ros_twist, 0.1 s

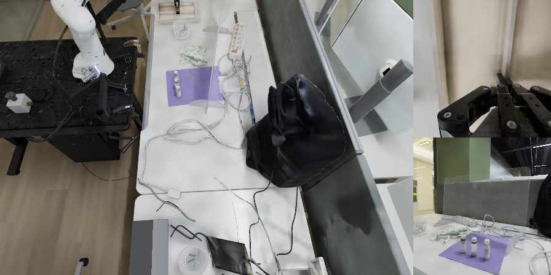R 426 531 26, -1 -1 -100, -6 100 -1, 5. Camera 522 -1002 1092, 3 46 -89, 100 -6 1

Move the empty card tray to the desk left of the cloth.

twist: {linear: {x: -0.002, y: 0.003, z: -0.001}, angular: {x: 0.00, y: 0.00, z: 0.00}}
gripper: {position: 0.000}
